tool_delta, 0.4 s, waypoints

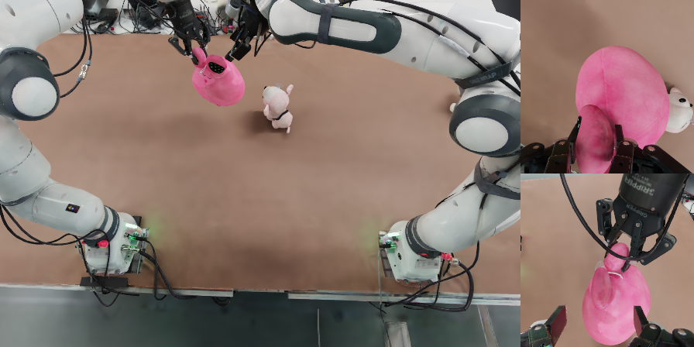R -89 607 656, -60 79 9, 13 -2 99, 72. L -199 681 697, 23 92 -31, 73 4 68, 34. Camera 1036, -1 92 39, 100 1 0

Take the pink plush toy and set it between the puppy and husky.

R502499589496503504499 L500499500500500500466
